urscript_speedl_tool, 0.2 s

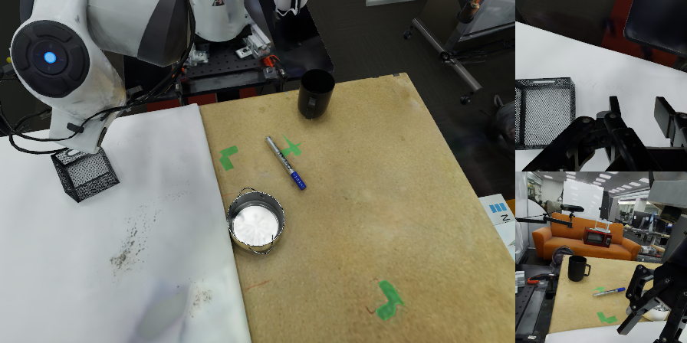R -280 520 415, -23 84 49, 88 -4 48, 39. Camera 701, 0 88 47, 100 0 0

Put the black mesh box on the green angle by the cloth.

speedl(in_tool([-0.044, -0.096, 0.095, 0.12, 0.31, -0.03]), a=5)
rq_move(140)
